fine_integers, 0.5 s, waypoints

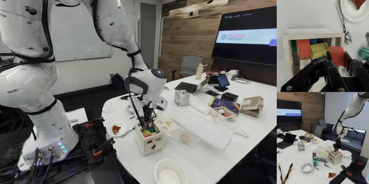R 429 -71 190, -1 30 -95, 16 94 29, 29. Camera 126 -511 649, 46 77 -44, 86 -52 0
42872,-7101,19017,-2476,-30672,-4654,2861

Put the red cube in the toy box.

42978,-7021,15751,-2575,-30927,-4421,0
